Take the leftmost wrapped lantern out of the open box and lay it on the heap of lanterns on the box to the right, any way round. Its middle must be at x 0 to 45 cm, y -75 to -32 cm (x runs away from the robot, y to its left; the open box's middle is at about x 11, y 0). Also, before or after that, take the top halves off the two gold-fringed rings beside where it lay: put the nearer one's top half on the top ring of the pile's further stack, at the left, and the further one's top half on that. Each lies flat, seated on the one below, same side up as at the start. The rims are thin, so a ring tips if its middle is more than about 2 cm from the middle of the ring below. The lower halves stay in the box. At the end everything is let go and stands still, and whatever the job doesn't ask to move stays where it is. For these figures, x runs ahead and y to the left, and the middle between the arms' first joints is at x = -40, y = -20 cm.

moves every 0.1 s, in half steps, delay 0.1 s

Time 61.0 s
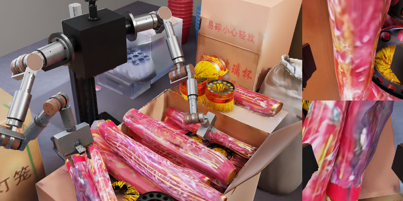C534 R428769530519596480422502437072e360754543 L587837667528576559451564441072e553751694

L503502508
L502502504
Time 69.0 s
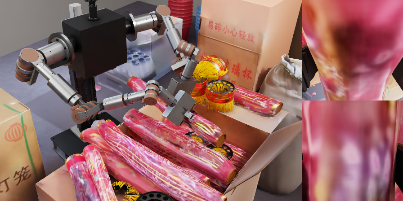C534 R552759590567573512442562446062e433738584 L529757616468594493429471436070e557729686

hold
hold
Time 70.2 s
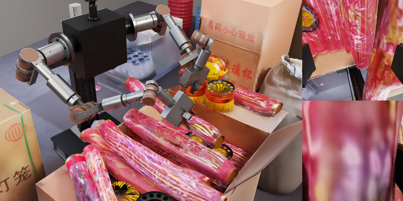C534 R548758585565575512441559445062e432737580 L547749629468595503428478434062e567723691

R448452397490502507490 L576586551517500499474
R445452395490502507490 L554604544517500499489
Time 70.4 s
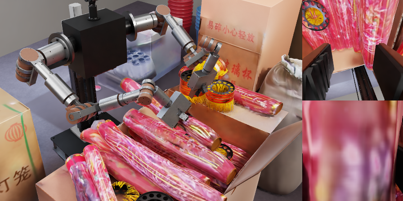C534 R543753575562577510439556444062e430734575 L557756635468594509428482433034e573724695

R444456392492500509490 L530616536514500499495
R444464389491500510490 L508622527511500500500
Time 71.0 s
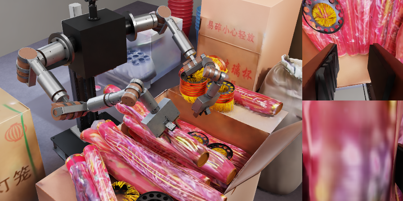C534 R525743541552586500433541438062e423720559 L563794643468592522427491432027e573740702

R443494385486500515490 L494624527511500500500
R446498388486500515490 L491620527508502500500
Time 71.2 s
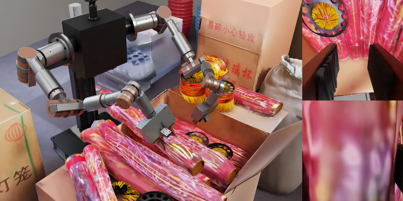C534 R519743528547588495431533436062e421715555 L563807646469592525427494432027e571744703

R447514389486500515490 L486624528508502500500
R449530393486500515490 L484624529508500500500
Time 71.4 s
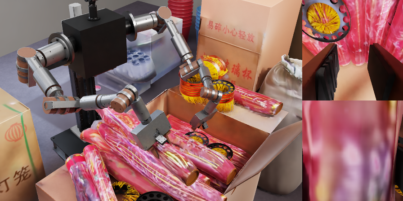C534 R513743516541591491429526435062e419710553 L562820648469591528427496432027e568748703

R467572424491502513490 L481612526506500500500
R485604454492500509490 L480604525506500500500
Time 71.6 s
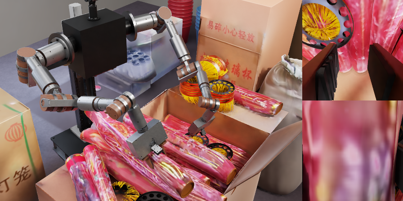C534 R508748505537592486427519434062e418708551 L561833651469590530427498432027e564750702

R496610480497498506490 L484574518
R498600493499500504490 L486546512
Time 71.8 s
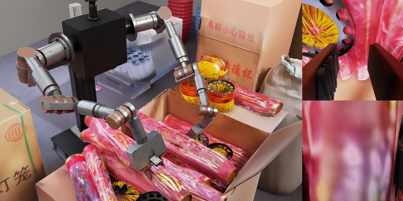C534 R507759501534593484427516434062e418711552 L559844654469590532427499432027e561752701

R501572499 L495522506
R500548500 L499506501e494490489
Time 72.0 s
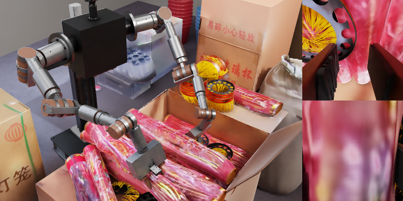C534 R507769501533593484426515434062e418715552 L558848654469590532427499432027e559752699

R500534500 Le497490489
R501532499
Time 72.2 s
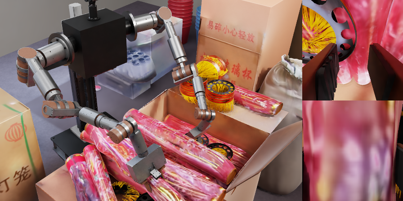C534 R507773501533593484426515435062e418716553 L557848655469590532427500432027e558752699

R501518499
R499506501
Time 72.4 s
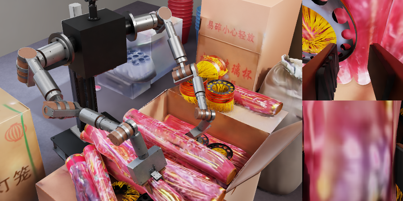C534 R508775500534593484426516435062e418717553 L558848654469590532427500432026e558752699

hold
hold
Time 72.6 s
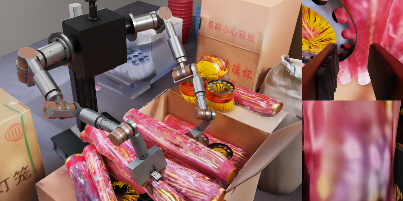C534 R508775500534593484426516434061e418717553 L558848654469590532427500432026e558752699

hold
hold
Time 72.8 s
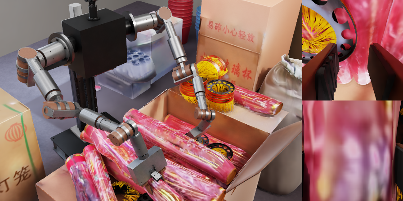C534 R508775500534593484426516434061e418717553 L558848655469590532427500432026e558752699

R500488500502498504490
R500476500505498507490
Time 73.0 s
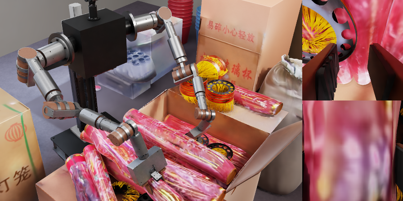C534 R508775500533593484427515434061e419716553 L558848655469590532427500432026e558752699

R501468501506500505490
R503468500507500504490
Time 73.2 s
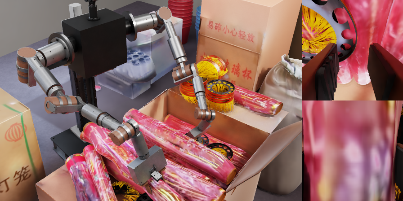C534 R507774500530594486427513433061e422709555 L558848655469590532427500432026e558752699

R500476497504496501490e513452509
R499488499503492500490
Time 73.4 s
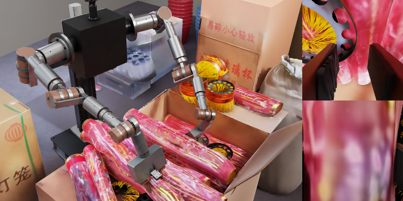C534 R507771500529595487427513433061e424701557 L558848655469590532427500432026e558752699

R497510497499496499490
R501522499497500494490
